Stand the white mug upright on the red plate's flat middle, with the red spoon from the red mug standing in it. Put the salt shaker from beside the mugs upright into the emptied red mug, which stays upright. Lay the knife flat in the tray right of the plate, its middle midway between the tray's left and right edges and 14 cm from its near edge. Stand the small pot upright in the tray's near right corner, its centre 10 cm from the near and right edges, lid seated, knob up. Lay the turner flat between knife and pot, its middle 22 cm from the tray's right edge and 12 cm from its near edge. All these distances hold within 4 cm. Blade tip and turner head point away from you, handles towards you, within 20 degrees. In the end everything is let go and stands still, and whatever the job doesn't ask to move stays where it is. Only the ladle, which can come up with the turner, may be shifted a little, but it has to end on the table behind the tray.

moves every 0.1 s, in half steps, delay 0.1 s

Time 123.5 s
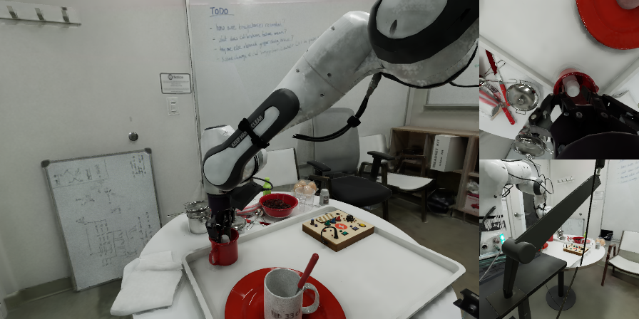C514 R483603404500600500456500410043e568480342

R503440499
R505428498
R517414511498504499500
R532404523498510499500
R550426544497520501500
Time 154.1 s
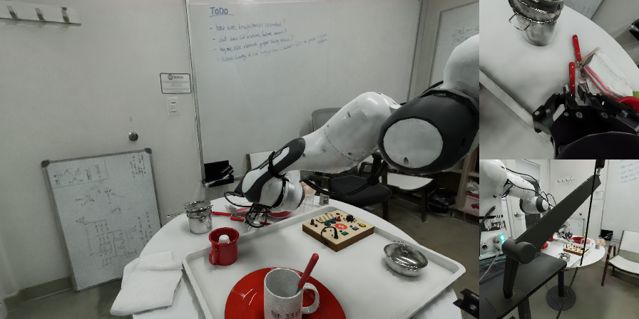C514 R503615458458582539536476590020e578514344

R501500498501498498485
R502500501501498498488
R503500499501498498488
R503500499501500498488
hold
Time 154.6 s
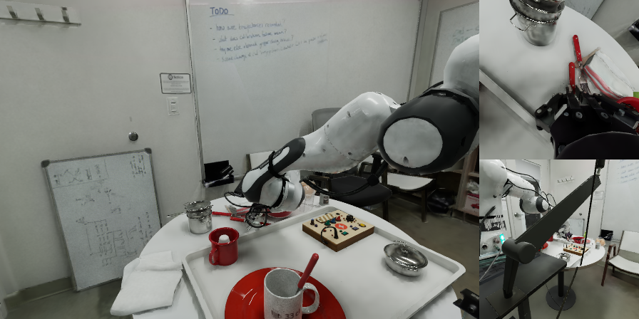C514 R503615457458582538536476590012e578513344

R500500500
hold
hold
R497490501
R497482501500500500490
R497476501500492500490
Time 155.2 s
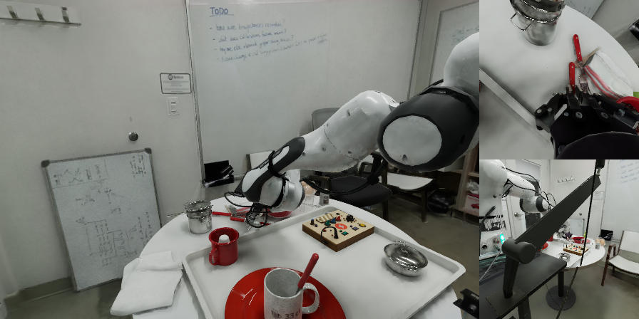C514 R503615457458583538535476590012e578512344

R497474501502484501490
R499464502501484503490
R503456503499484502490
R506432500499486502490
R506414496499488502490
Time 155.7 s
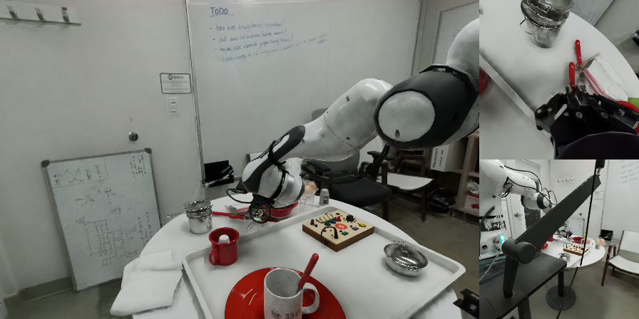C514 R502611457456582535527475593012e578505347

R509398486497490501490
R514392480497492501490
R516420480
R519452484
R521480489
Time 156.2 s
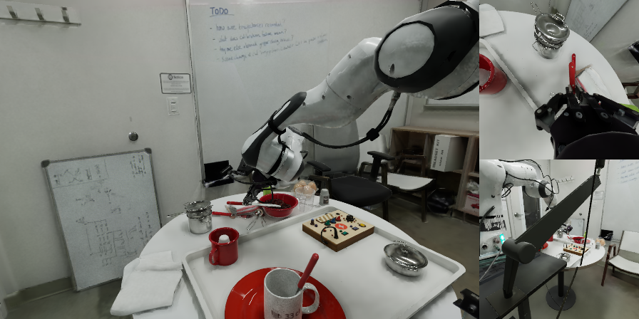C514 R501595456452582531520476595012e579487351

R519498494
R516502502
R512500509
R505494510
R500492511
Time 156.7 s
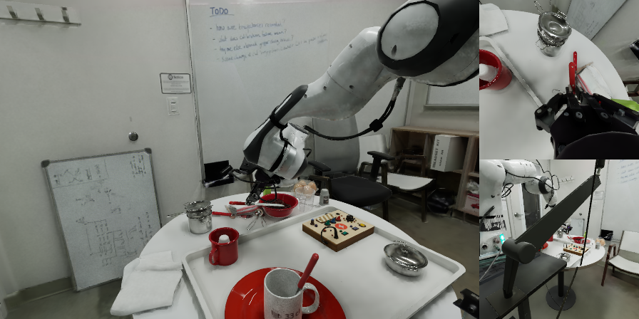C514 R504595454453583530520477595012e580481351

R495492507
R494494504
R495498502
hold
hold
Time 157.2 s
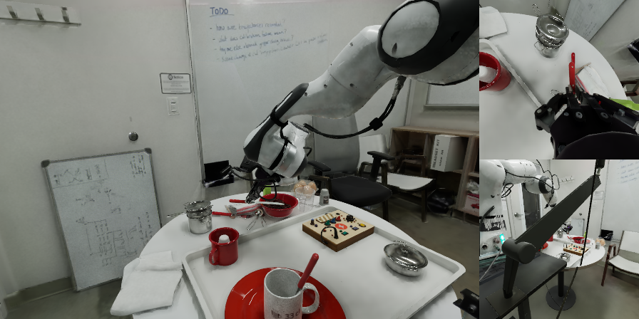C514 R504593455453583531521476595012e580481352

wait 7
R507500492502490501490
R513496482502482501490
R529490462500468500490
R546484447498456499490
R556474431496448499490
R558466419494442498490
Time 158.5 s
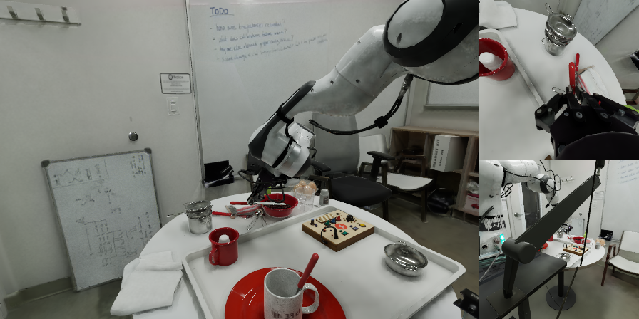C514 R506594452448581526508474596012e585478354

R559462411494438498490
R560464403495436496490
R560474397495436496490
R561480395496436494490
R560490392496438494490
